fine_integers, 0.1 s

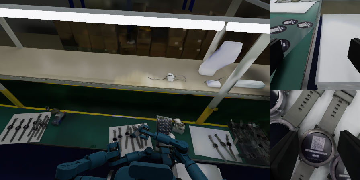R 534 75 38, 27 30 -91, 76 -65 1, 41. L 344 -318 15, 10 -96 -27, -100 -10 0, 72. Camera -73 59 1272, 70 5 -71, 9 -100 3
53375,7480,3840,-26549,-12245,-5659,4093,34436,-31754,1517,14868,-13512,11361,7200

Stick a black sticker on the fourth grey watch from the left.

53480,7472,5314,-26501,-12191,-5685,4086,34426,-31739,1514,14861,-13528,11366,7200
